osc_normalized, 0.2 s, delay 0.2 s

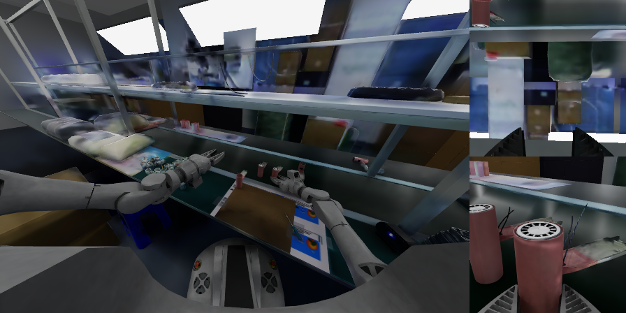R 463 -267 19, 90 29 -34, 30 -95 -1, 37. L 373 95 253, 85 -53 -5, 53 85 -1, 44. Base. Camera -237 22 584, 87 -2 -50, -1 -100 1

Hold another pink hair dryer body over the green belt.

[0.000, 0.000, 0.000, 0.000, 0.000, 0.000, 1.00, -0.002, 0.007, -0.020, 0.004, 0.007, 0.002, 0.23, 0.000, 0.000, 0.000]
